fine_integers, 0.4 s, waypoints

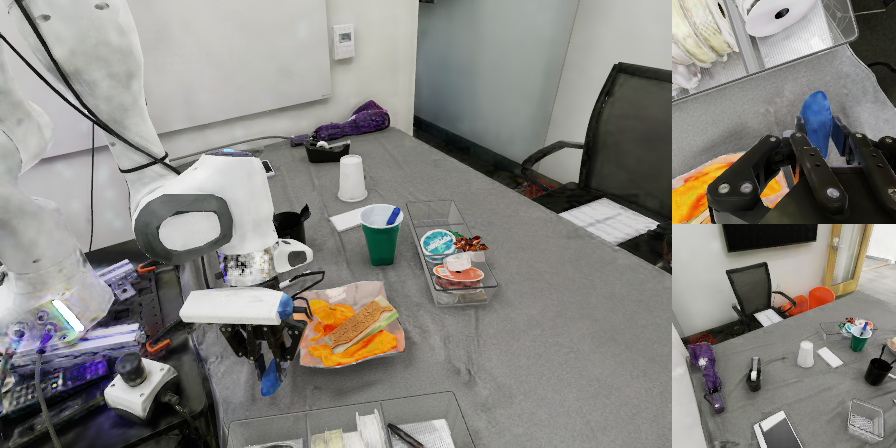R 293 -324 66, -8 -29 -95, -78 61 -12, 28. Camera 242 -737 606, 33 76 -56, 90 -44 -6
29318,-32393,6629,12542,-26400,3323,2769

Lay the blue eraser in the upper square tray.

33728,-17451,18181,14691,-26045,2107,25
